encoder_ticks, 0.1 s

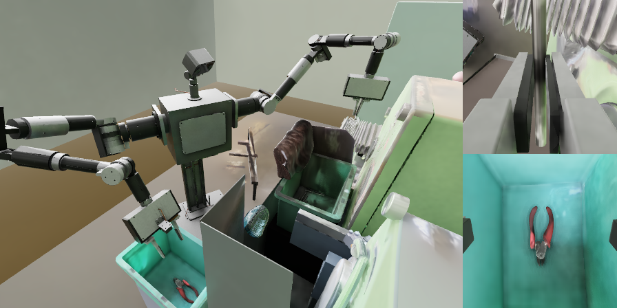R joints 30 47 -24 -108 92 58 40, 569 -290 280, 43 21 -88, 43 -90 0, 69. L joints -89 44 87 -83 48 -99 51, 464 620 509, -5 3 -100, 74 67 -1, 5. Torso joints 528. Base. Head 24 39. Camera 1040 -320 930, -73 38 -56, 46 89 0
2389,2587,1780,820,3092,2711,2505,69,1036,2553,3036,1105,2595,925,2629,5,528,0,0,2048,2321,2491

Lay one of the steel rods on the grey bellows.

2389,2587,1780,820,3092,2711,2505,70,1027,2490,3062,1122,2658,940,2720,0,528,0,0,2048,2321,2491
